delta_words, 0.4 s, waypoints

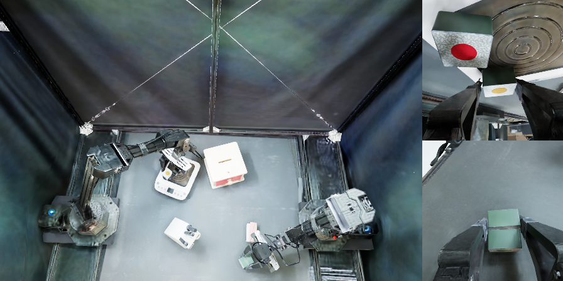R 161 1221 75, -75 55 -37, -45 0 89, 37. L -159 1199 421, -32 88 -36, 75 1 -66, 37. Camera 1254, 2 90 44, 100 -2 0

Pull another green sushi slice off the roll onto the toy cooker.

R tipaway 0 open 11 L right 0 tipaway 0 open 17
